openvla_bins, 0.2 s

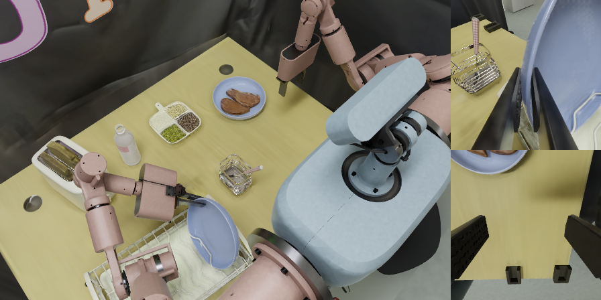R 229 -225 1264, -2 51 86, 74 -57 36, 82. L -73 151 1052, 86 25 44, -1 88 -48, 8. Camera 1131, 0 -53 -85

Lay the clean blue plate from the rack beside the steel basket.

128 128 128 128 128 128 254 129 126 128 130 128 128 0
